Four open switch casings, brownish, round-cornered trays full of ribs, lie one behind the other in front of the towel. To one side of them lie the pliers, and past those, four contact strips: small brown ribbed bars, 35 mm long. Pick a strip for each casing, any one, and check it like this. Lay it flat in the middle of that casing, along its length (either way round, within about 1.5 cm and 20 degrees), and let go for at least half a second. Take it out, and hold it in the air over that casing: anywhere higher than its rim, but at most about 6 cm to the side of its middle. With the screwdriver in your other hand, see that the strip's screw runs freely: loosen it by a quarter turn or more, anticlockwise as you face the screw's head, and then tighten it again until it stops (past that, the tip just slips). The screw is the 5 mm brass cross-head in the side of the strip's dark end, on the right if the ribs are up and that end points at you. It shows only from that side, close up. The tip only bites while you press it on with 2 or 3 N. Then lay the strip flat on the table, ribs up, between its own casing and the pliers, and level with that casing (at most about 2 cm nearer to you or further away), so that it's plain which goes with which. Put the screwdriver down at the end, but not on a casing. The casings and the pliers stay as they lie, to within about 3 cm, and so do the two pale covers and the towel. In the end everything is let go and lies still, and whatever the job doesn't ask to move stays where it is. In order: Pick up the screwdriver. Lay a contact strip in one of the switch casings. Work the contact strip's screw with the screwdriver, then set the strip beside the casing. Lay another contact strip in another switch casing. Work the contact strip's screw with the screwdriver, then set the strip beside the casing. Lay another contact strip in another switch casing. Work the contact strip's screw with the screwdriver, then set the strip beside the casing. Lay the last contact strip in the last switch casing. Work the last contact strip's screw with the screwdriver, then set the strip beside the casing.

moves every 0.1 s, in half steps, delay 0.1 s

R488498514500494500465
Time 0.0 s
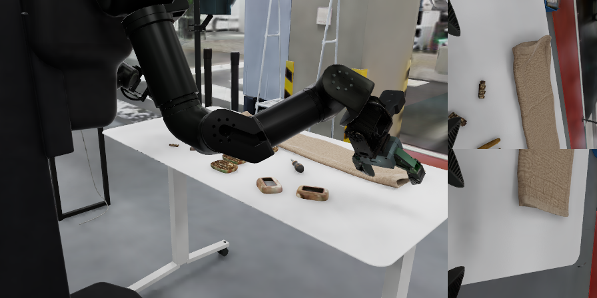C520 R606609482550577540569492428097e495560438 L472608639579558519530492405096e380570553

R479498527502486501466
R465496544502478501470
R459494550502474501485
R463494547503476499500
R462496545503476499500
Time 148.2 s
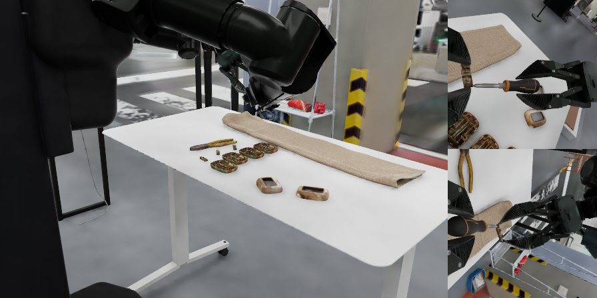C520 R525572567497529596596475510026e524521424 L527572586553556436419555482033e416521603

R492498502500510539490
R493498503500508539490
R493498503500508539490
R493498503499510538490
R493496503499510538490
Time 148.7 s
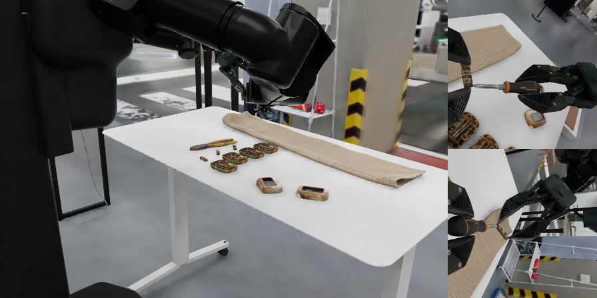C520 R524573567496529596599510501026e524522424 L527572586553556436419555482033e416521603

R493496503500510539490
R495496504500510539490
R495496504499510538490
R496496502499510538490
R496496502500510539490
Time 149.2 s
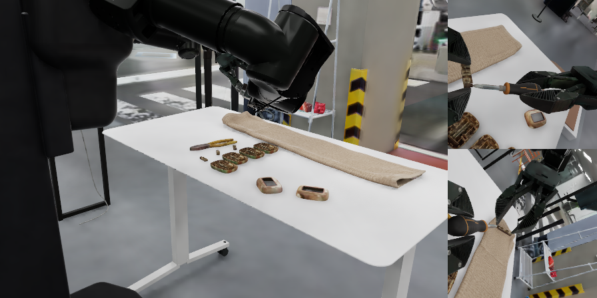C520 R523572567494528596587548491026e523523424 L527572586553556436419555481033e416521603

R496496502500510539490
R496496502497510539490
R498496503497510539490
R498496503499510538490
R498496503499510538490
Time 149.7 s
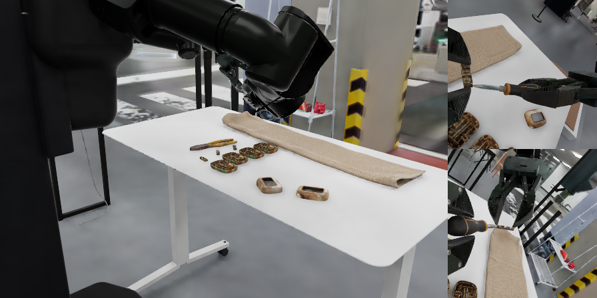C520 R522571567493528596567573484026e523523423 L527572586553556436419555481033e416521603

R499496502499510538490
R499496502500510539490 L499498497
R501498503500506522490 L499498497
hold
hold
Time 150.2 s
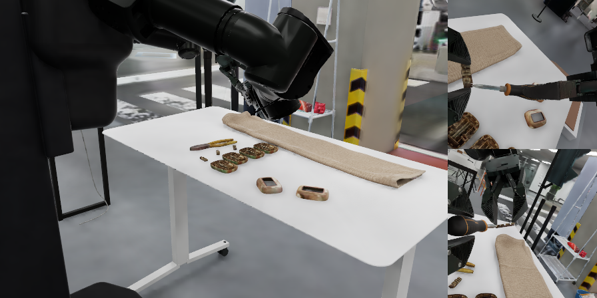C520 R521571567492527596547586480026e523522422 L527572586553556436419555481033e416521603

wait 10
R502492472
R504484445
R506490456 L499504504
R511508483496506495490 L496514517499490504490
R509518497497508491490 L498520518498486506490
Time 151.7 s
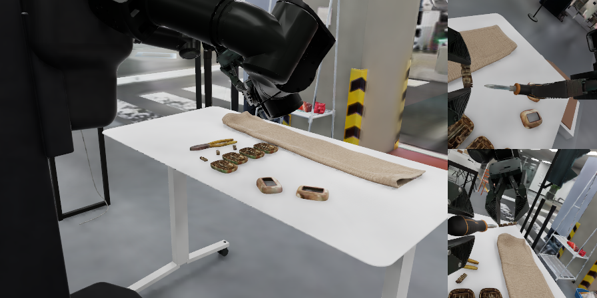C520 R523569561495528596548585478026e522520418 L528571585554555436419555480033e415521604

R513536495494510481490 L493534514497478512490
R518550495488514475490 L493546514495470518490
R517554497486514474490 L487548515495470518490
R516554498487514472490 L489546512493470517490
R518554498487516472490 L488548514493470517490
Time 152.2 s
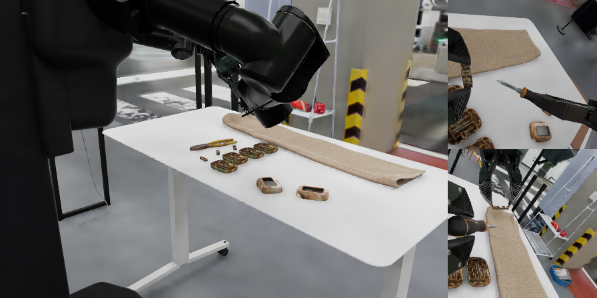C520 R530582559517537591564566461026e520525420 L528581589562560449421542454033e406521607

R517556497489516473490 L488548514493468517490
R518556498489516473490 L488548514493468517490
R519560496486516474490 L489548512493470517490
R518556498487516472490 L491548513493468517490
R518556498487516472490 L490546515493468517490e492520494
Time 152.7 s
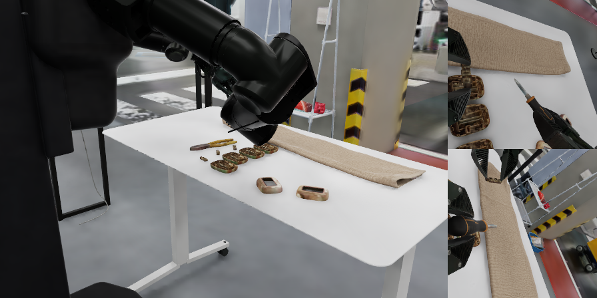C520 R536594558539538584571545446026e518535426 L527591593565566463432529432033e402522608

R517558497487514472490 L490546515493468517490e496522492
R518556498487516472490 L494542515493468517490
R521558497487516472490 L494542508493470517490
R517556500487514472490 L495542511494468515490
R517558497487516472490 L495544511494468515490
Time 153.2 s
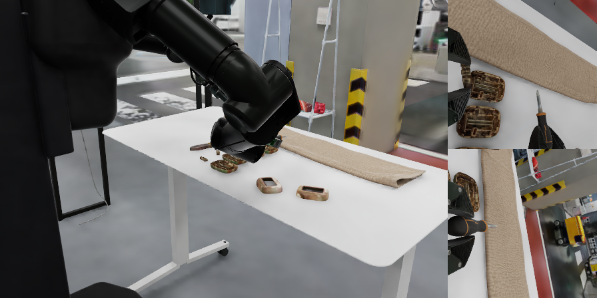C520 R543607557561534572571517432026e513546436 L525602597563575479452515413033e404526606

R513556499487516472490 L495544511492470516490
R504558501490512479490 L495542514492468516490
R499556502493508486490 L493544517493466517490
R496546499495504494490 L494544513493468517490
R496530499 L494542513494470515490
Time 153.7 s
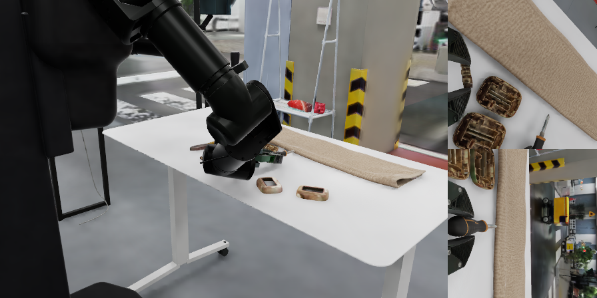C520 R545620557573528563565500424026e506555446 L524613600556582491478504402033e410530602

R498514499 L496528509496482509490e519522479
R498508499 L498524503496488507490e511520483
L497526505497488505490
L494526501498490506490
L493522503498492506490
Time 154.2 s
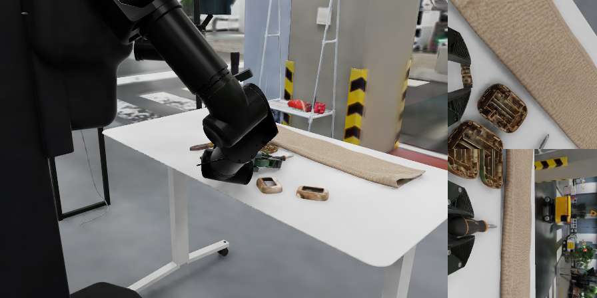C520 R545622557573528563565500424026e505556448 L524619601551586496491500400033e415534597

L496518502498494503490
L495518504
L495520504
L496518502
R500500500500500500527 L494514501501498503517
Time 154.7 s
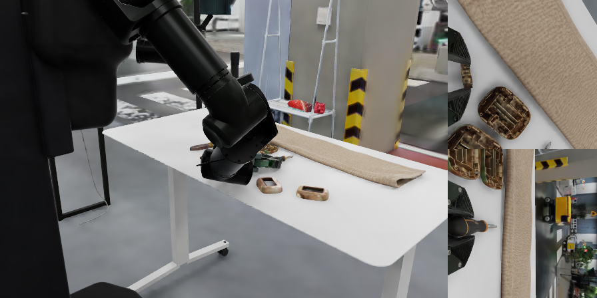C520 R545622557573528563565500424026e505556448 L524622602551586496494499400033e416535596

R500498500500500500527 L493510500501498503517
R500500500500500500524 L494508501501500503513
R500500500500502500510 L493506503502500501505
L496504502
L495504504
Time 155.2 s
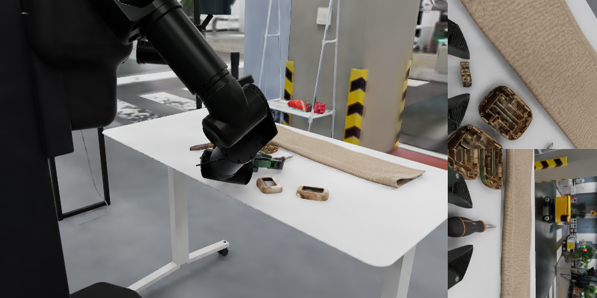C520 R545622557573528563565500424051e505556448 L524622601551586497494500400047e417536595

L494506505
L495504504
L496502502
hold
hold
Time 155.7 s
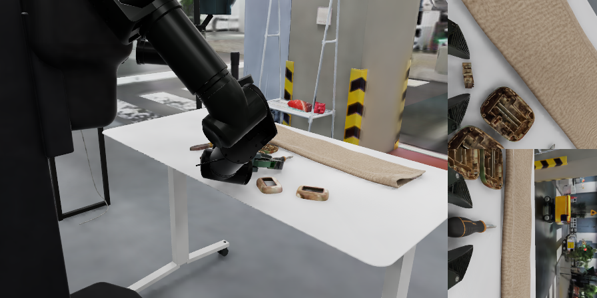C520 R545622557573528562565500424051e505556447 L523623601550586497494500400047e416535596

hold
R500488500 L500488500
R500474500 L500476500
R504448491 L499450504
R506430477 L496430509
R504422462 L488422518
R502424451 L481424521
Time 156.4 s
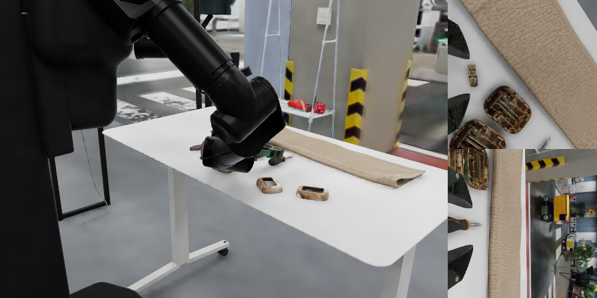C520 R544609554573527562565500424051e510551441 L520612602549587497494500400047e413532599

R503448461 L484438520
R504472476 L490452515
R503486485 L492464509
R502490487 L493470510
R502492489 L497474508
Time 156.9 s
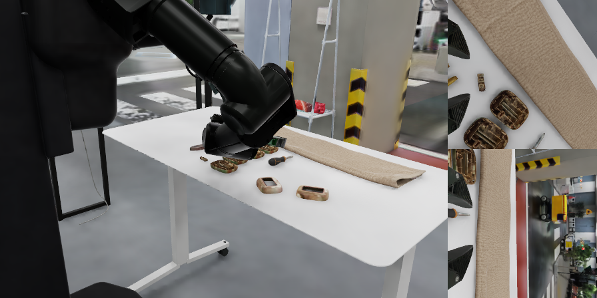C520 R544600548573527562565500424051e514545434 L516601606550587497494500400047e408528603

R502494494 L499482504
R502498497 L499484504
L498484503
R502500497 L498480506
R502500497 L498480506
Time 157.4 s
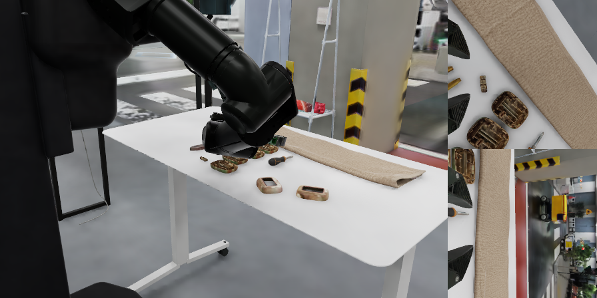C520 R544600547573527562565500424051e514544433 L515599607550587497494500400047e407527604

R502500497 L499484504
L501490503
L502492501
L503494502
L504494501
L504494501
L503494499
L503496499
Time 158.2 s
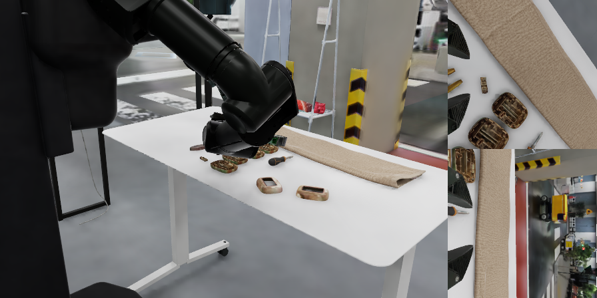C520 R544600547573528562565500424051e514544433 L514597607550587497494500400047e407526605

hold
hold
hold
hold
hold
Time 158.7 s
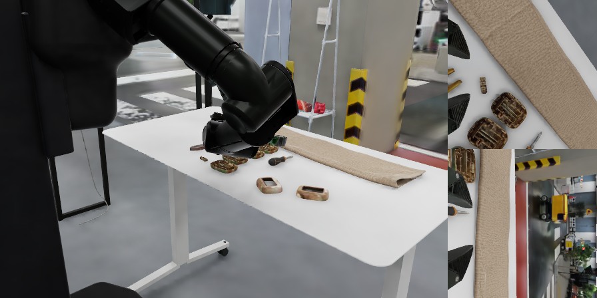C520 R544600547573528562565500424051e514544433 L514597607550586497494500400047e407526605

hold
hold
hold
hold
hold
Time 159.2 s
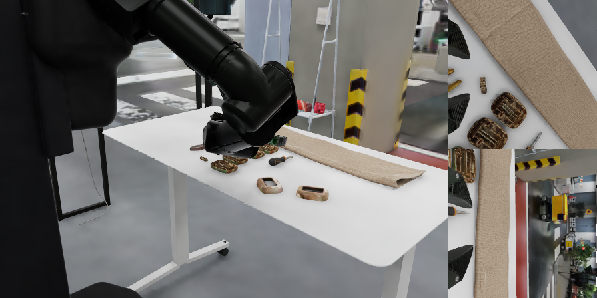C520 R544600547573528562565500424051e514544433 L514597607550586497494500400047e407526605

hold
hold
hold
hold
hold
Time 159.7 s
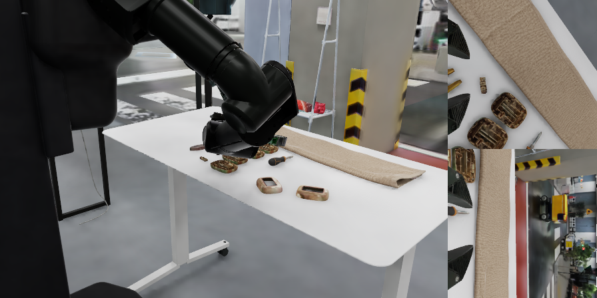C520 R544600547573528562565500424051e514544433 L514597607550586497494500400047e407526605

done
